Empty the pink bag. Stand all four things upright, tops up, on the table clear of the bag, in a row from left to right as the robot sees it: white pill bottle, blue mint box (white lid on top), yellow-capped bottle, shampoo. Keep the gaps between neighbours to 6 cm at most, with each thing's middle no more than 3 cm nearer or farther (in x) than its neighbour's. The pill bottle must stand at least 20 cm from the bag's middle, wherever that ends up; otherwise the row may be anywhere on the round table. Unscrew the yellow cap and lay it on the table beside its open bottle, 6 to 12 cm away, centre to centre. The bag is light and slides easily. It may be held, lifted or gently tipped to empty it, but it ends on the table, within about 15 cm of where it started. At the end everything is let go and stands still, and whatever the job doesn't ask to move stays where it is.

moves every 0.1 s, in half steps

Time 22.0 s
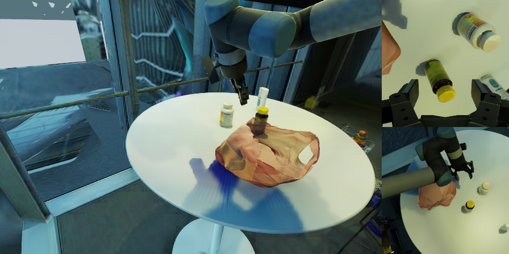C530 R548553400535584542483461591056

R543476378534508535488
R542484382534508535493
R543500380537508539493
R544510374543510541500
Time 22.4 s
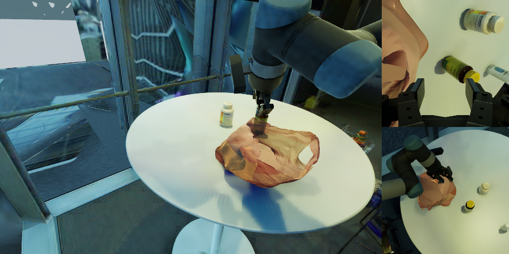C530 R554551382522580557495443582047

R535516401536508535500
R525514431526506525500
R511508472512502512500
R505502487505502505500
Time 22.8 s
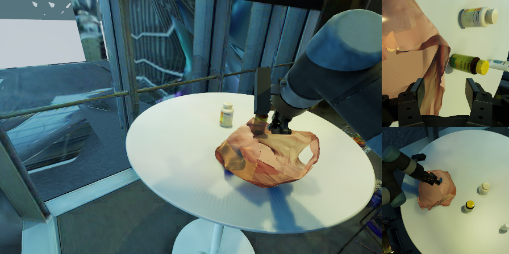C530 R559555367511571570510430570046

R500496498
R502496500
R502496500
R502496500
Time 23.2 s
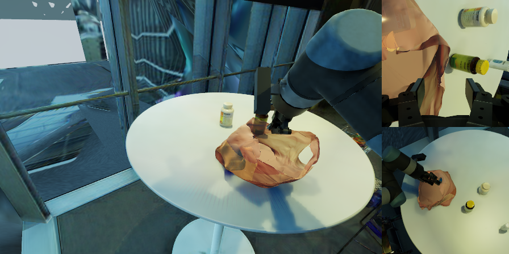C530 R559555367511571570510430570046

R500496500
hold
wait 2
R504518513
R505536527
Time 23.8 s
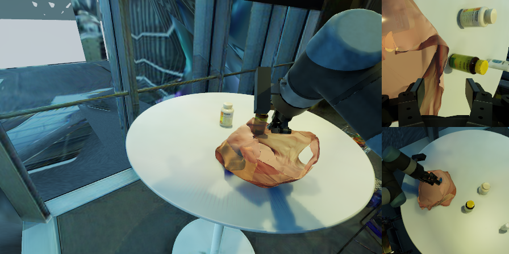C530 R559556368511571570510429570046

R507552540
R506552544
R508548542
R509544540
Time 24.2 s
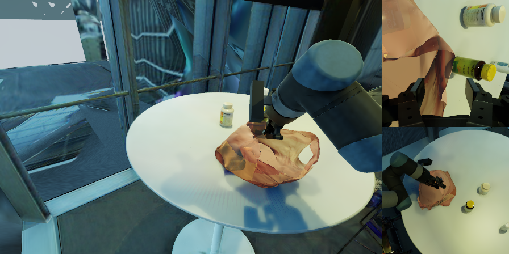C530 R561564375511571570510429570046

R505528525500500500484
R502514513500500500484
R500502502500500500470
R500502502500500500483
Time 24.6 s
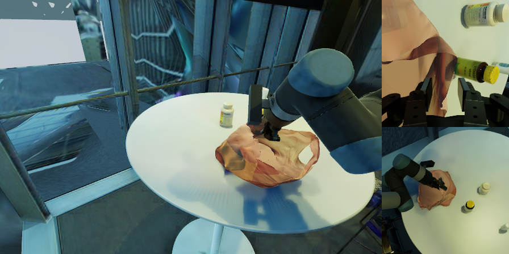C530 R561566377511571570510429570030

R500502502500500500470
R500502502500500500484
R502502500500500500485
R500502500500500500490
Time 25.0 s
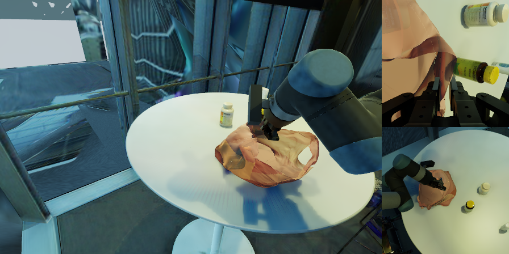C530 R561566378511570570510429570010

R500502500500500500490
R500500500498500500490
hold
hold
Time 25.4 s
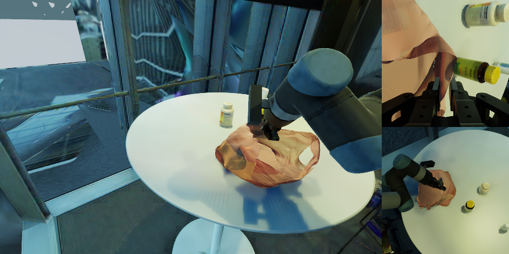C530 R561567378511571570510430570010

R509490498504500509490
R515480495507500516490
R524470490508500522490
R526468491508500524490
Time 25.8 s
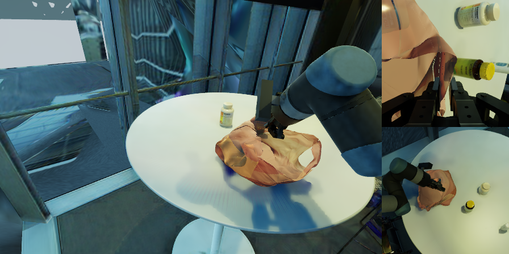C530 R563564377505569572516428568010

R530468489508500524490
R530470489510500524490
R531470487510502524490
R531474487510502524490
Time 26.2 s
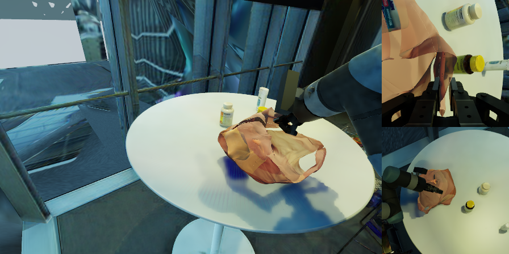C530 R569558375494564576528428563010

R530476489508500524490
R528480489508500522490
R518486493505500515490
R509494496503500507490
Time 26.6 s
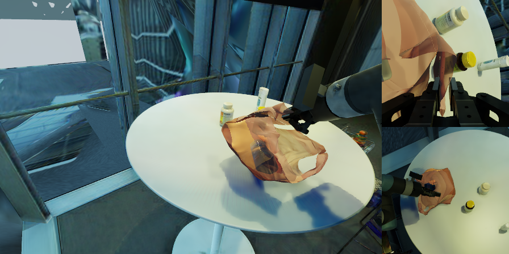C530 R573555373487560579537429560010

hold
hold
R489506504496500491490
R476514508493500482490
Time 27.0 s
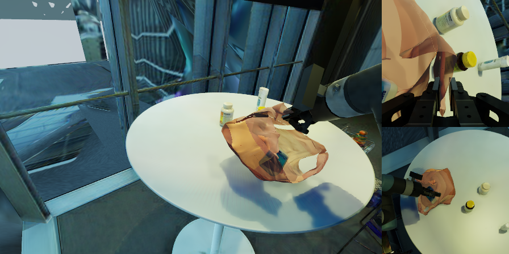C530 R572556374489561578535429561009

R463526512489500472490
R463532513487500469490
R461538513488500467490
R461538513488500467490
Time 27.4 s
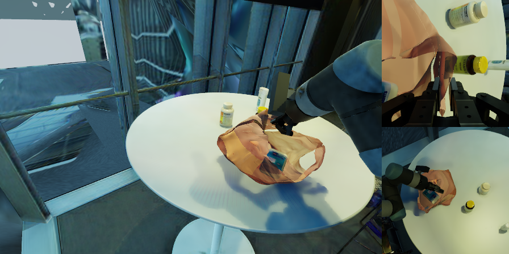C530 R566561376501568574521428566009

R463538512489500470490
R468536510489500473490
R480524507493498484490
R491512502497498493490
